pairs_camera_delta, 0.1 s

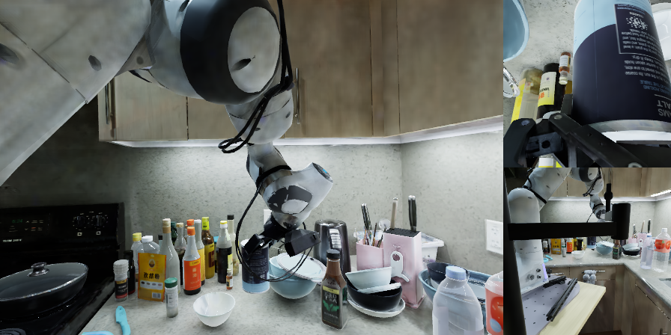R 11 267 758, -48 75 46, -68 3 -74, 85. Camera 477, -2 -100 0

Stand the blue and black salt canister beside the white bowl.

position x=+13 y=+28 z=-38 rotation rx=-0.8 ry=-2.4 rz=+0.0 grip=-41
